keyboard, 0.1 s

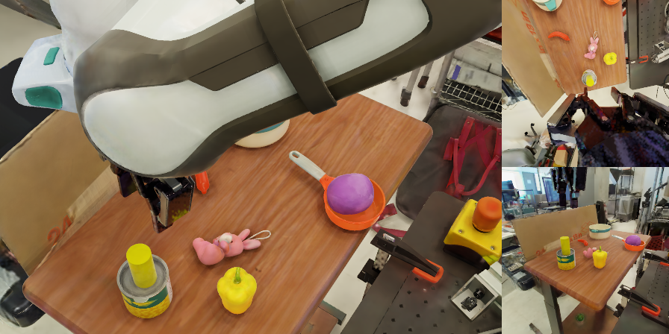R -112 530 382, -3 100 -1, 66 2 -75, 58. Camera 743, 0 77 63, 100 0 0

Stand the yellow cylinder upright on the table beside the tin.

> a1 f20 q1
